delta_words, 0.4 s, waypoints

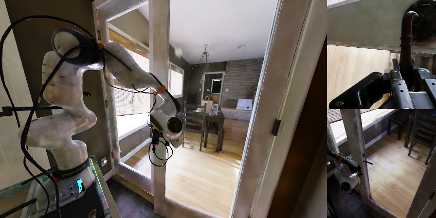R 33 360 651, -5 61 79, 11 -78 61, 17. Camera 551, 0 21 98, 100 -2 0

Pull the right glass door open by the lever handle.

R left 17 near 199 tipnear 2 ccw 17 tipright 2 close 17
